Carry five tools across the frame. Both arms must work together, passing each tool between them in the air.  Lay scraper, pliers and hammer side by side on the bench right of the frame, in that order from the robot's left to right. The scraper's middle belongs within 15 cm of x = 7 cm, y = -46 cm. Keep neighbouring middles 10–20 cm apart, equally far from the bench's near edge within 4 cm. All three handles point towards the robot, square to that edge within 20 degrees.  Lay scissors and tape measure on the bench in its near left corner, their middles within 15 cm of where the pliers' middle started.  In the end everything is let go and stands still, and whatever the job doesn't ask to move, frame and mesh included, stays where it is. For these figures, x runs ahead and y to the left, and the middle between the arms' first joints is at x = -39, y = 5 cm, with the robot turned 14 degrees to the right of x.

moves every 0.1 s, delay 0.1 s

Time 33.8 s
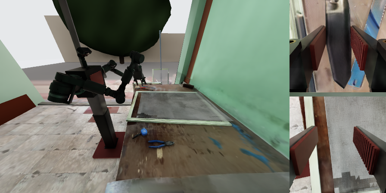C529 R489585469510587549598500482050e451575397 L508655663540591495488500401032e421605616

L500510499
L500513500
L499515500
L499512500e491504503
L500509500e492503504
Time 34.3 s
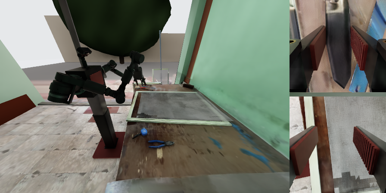C529 R489585469510587549598500482050e451575397 L508661663540591494488499401032e419607615

L500505501
L500502500
L500501500500500500516
L500501500500500500516
L500500500500500500515
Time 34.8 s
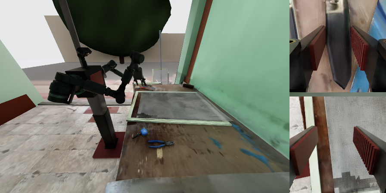C529 R489585469510587549598500482050e451575397 L508663663541591494488499401038e417608616

L500500500500500500505
hold
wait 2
L500490500
L500479500
L500465501500500500517
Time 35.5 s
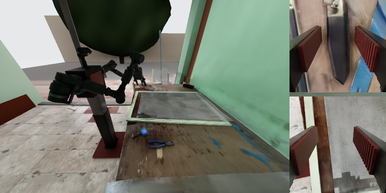C529 R489585469510587549598500482050e451575397 L508661663541591494488499401046e418607616

L500455501500500500517
L501470501501500499513
L502490501
hold
hold
